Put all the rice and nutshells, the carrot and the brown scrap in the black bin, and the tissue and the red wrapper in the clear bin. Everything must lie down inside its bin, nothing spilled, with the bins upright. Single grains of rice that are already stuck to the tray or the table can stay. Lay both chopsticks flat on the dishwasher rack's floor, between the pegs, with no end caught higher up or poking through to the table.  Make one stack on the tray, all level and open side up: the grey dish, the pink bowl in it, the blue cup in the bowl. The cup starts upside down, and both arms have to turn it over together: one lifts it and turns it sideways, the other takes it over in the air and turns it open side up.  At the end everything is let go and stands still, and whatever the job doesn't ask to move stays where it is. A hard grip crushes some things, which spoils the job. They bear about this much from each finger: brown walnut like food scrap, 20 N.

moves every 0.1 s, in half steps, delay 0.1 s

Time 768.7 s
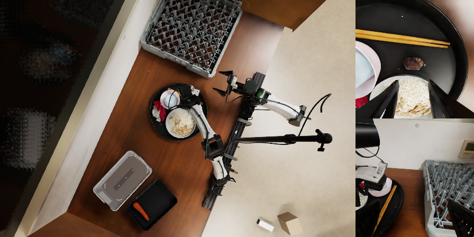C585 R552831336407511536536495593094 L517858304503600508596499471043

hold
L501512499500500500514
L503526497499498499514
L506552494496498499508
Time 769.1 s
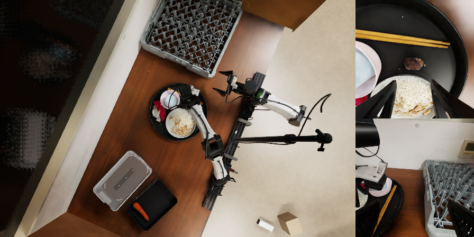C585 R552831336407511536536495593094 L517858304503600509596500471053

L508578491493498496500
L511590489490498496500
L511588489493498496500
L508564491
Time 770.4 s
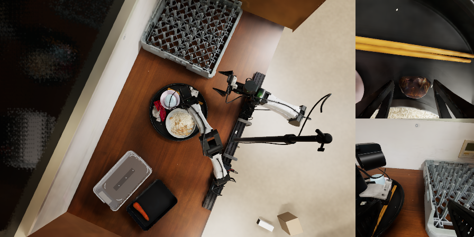C585 R552831336407511536536495593094 L518874305503600509596499473057

hold
hold
hold
L500498500500500500495
L500496500500500500495
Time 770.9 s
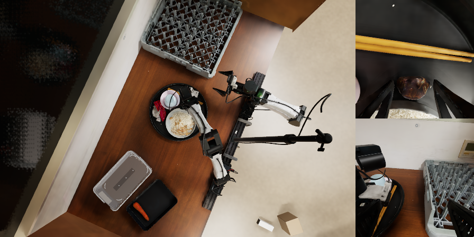C585 R552831336407511536536495593094 L518875305503600508596499473056

L500498500500500500495
L500498500500500500495
L500498500500500500495
L500498500500500500495
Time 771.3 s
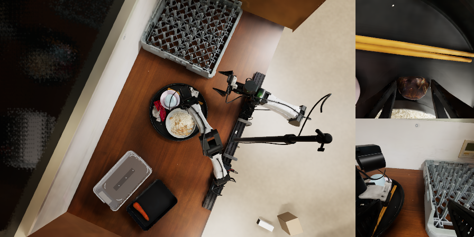C585 R552831336407511536536495593094 L518875305503600508596499473049

L500498500500500500495
L500498500500500500495
L500498500500500500495
L500498500500500500495
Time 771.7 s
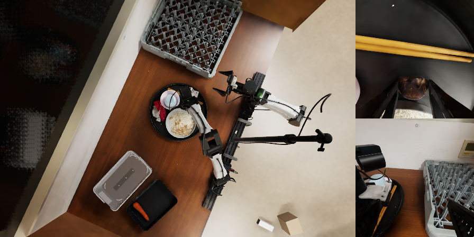C585 R552831336407511536536495593094 L518875305503600508596499473042

L500498500500500500495
L500498500500500500495
hold
hold
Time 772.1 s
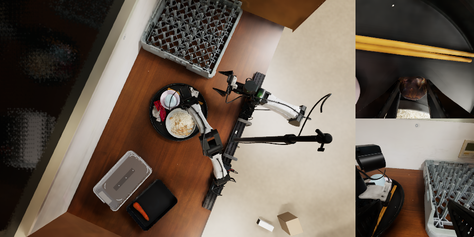C585 R552831336407511536536495593094 L518875305503600508596499473037

hold
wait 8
R494510497497500492460 L497478506506500503500
R490518493493500485460 L496458510510500504500
R480532486487504468463 L495430514513500507500
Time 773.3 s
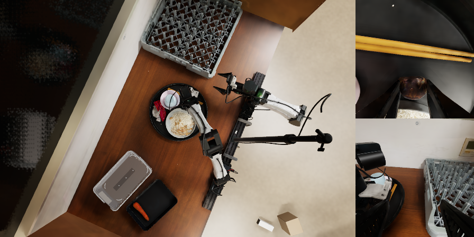C585 R551834335408515535535496594064 L518875305503600508596499473037

R473530482484508459481 L492406520516500507500
R462530479479512447492 L487384493517496508500
R457532481478520442500 L480374469517490508500
R447526477477522444500 L475398414511482505500
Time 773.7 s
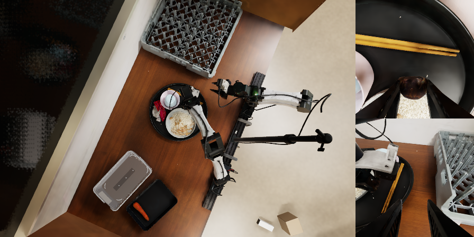C585 R546844328417548528529495595036 L518864305501599513596502473037

R442522474477524447500 L467438373503474500500
R440524470474524447500 L458482345497468497500
R434522464472522448500 L455504345497466497500
R437526461471520452500 L460508344499466499500
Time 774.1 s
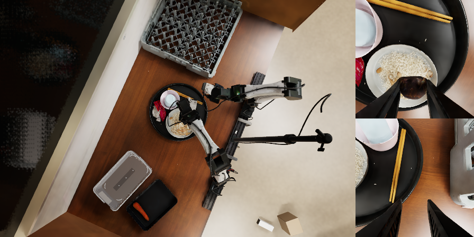C585 R539853322447581525534493594036 L514854285499599514599503485037

R439530457471518455500 L461506345500466500500
R453526460474514466500 L461502345501468501500
R463524467477510478500 L461502345501470501500
R474512478484506493500 L461502345501474499500
